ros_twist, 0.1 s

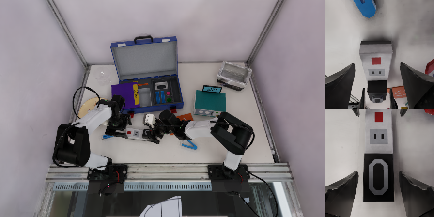R 193 93 56, 12 86 -50, 99 -14 0, 65. L 212 219 52, -1 1 -100, 99 -16 -1, 73. Camera -179 -3 962, 50 3 -86, 0 -100 -3

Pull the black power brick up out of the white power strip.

right_twist: {linear: {x: 0.004, y: 0.002, z: 0.003}, angular: {x: 0.00, y: 0.00, z: 0.00}}
right_gripper: {position: 0.066}
left_twist: {linear: {x: -0.003, y: 0.000, z: -0.030}, angular: {x: 0.00, y: 0.00, z: 0.00}}
left_gripper: {position: 0.073}
